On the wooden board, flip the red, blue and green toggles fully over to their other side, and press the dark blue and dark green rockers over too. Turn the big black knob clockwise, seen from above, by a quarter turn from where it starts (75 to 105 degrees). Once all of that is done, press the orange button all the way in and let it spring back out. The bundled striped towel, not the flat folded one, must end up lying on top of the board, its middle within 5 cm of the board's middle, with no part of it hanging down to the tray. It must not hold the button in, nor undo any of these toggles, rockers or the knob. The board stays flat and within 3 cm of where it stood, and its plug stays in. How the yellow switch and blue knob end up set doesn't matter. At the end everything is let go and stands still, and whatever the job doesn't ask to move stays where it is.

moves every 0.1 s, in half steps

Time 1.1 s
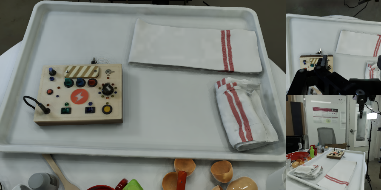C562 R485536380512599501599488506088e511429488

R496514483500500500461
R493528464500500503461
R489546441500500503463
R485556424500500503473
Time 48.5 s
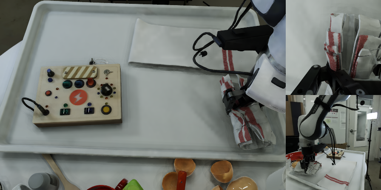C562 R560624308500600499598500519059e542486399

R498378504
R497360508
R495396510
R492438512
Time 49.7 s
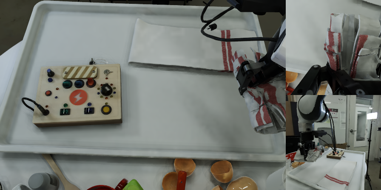C562 R560604310500600501598500519059e540472405

R501504492
R501504492
R501504492
R502502493
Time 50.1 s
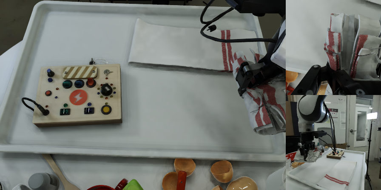C562 R560605309500600500598500519059e541472405

R502500493
R502500496
R502500496
hold
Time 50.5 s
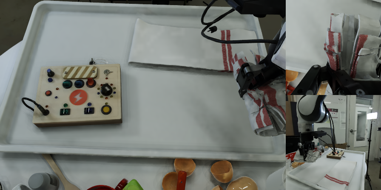C562 R560605309500600499598500519059e541472405

hold
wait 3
R478496505503500500490
R455494509506502500490
R428490514507502502490
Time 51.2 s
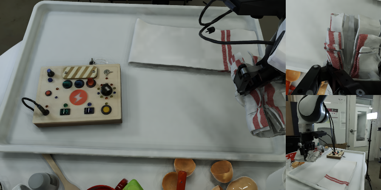C562 R557605308499600500598501518059e540473404

R409488520508502501490
R402484526510500499490
R401482535511500498490
R403478541511500498490
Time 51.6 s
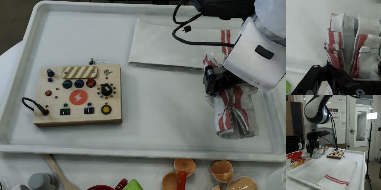C562 R542606308498600502599502514059e535472403

R407474542511500498490
R411474544510498497490
R411476544510498497490
R413476546512498495490
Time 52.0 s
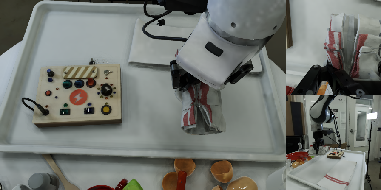C562 R528604310497600506599502512059e529470403

R410478546512500495490
R411478544512500495490
R413480543510500497490
R415480542510500497490
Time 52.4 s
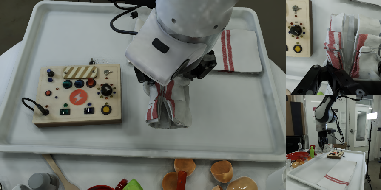C562 R513604312497599510600502510059e523469403

R415482542510498497490
R417482542510498497490
R415482539509498495490
R413482537509500495490
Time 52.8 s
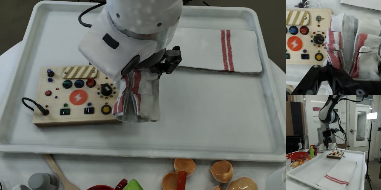C562 R498603316496599514600502508059e518469402

R414484534509500495490
R414486532510500497490
R416490528510498497490
R417494523509498495490
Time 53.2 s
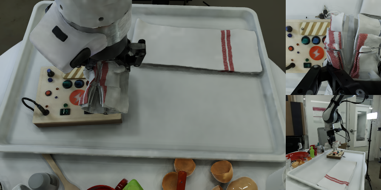C562 R484602320497598518600502505059e513470403

R419508519506498495490
R418522518506496495490
R424530515505496496490
R445526510503494495490
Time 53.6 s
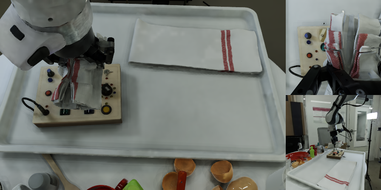C562 R471605322497598519600502504059e507472402

R466534506502494496490
R483536502502494496490
R490538498502494496490
R493534495499494496490
